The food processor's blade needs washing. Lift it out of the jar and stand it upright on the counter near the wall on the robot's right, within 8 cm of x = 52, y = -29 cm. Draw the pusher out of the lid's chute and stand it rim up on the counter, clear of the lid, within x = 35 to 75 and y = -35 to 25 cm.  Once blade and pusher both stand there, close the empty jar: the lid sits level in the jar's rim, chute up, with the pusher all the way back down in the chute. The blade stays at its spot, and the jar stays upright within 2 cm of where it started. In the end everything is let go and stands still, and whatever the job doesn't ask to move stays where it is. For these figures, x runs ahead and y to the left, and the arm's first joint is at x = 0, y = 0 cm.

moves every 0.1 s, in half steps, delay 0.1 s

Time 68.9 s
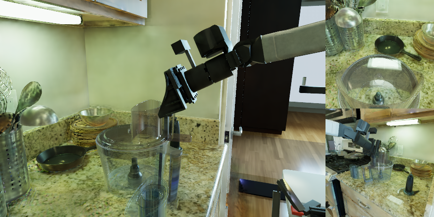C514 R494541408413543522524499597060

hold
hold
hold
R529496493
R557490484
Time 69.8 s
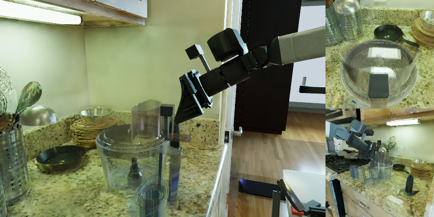C514 R507543403414546523526500597060

R526490423502498507500
R510504421501502506500
R502510419499506507500
R498502423501508511500
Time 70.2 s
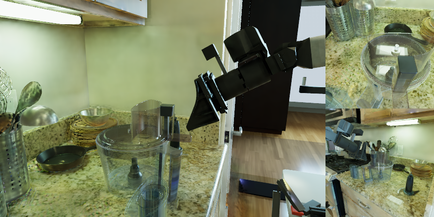C514 R511547388414548518521500598060

R494490431505512517500
R492482437505514519500
R489484437504514521500
R490486440502516523500
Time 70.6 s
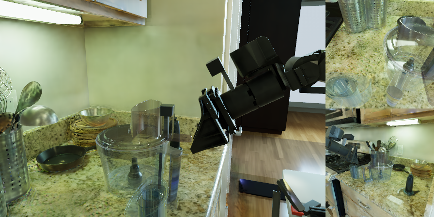C514 R511552373414548518521499598060

R491490441501516521500
R490500446501516521500
R489506450500516523500
R488508457500514523500
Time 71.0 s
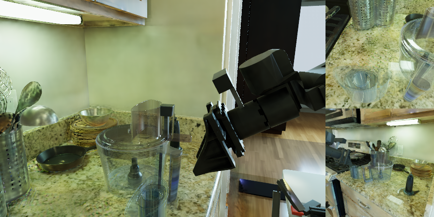C514 R511559360414547521522498597060

R487494474498514522500
R484488485498512522500
R482490488498510522500
R484500485498508519500
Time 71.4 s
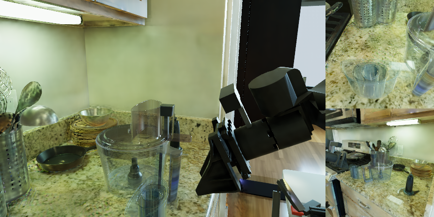C514 R511563356413543524526498597060

R485502483497506516500
R484494487496506515500
R483486489496504517500
R483484489496504517500
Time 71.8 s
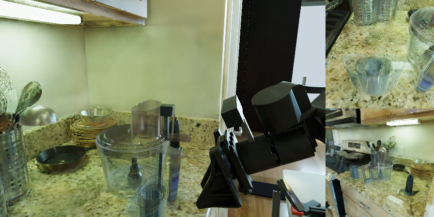C514 R511567354413543525527497596060

R486488486496502515500
R487490487497502513500
R487490487497502513500
R486486491497502513500
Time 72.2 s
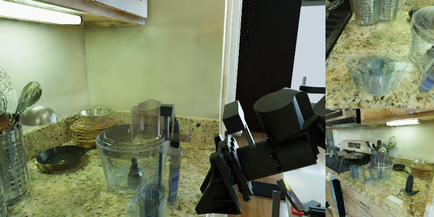C514 R511569352413542525527497596060

R487480494496504512500
R487476497496504512500
R488474496496502512500
R488476496496502512500
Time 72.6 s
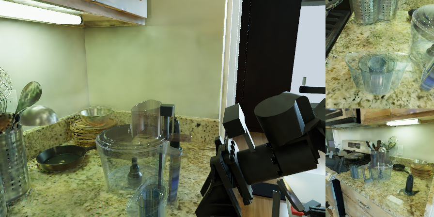C514 R511570352413542526527497596060

R487476494496500512500
R488476496497500510500
R490480497498500509500
R494484498499500507500
